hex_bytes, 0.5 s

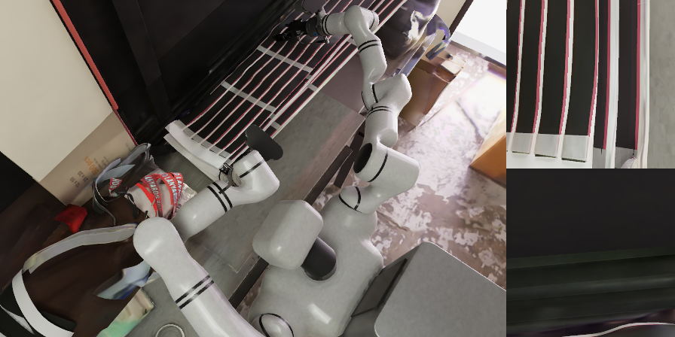R 97 929 948, -58 63 51, 66 -1 75, 62. L -57 944 426, -18 91 37, 74 37 -55, 10. Camera 1242, 0 90 43, 100 0 0

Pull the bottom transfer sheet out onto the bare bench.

8008008008008008000008278DE77B6A47F07D5FFF
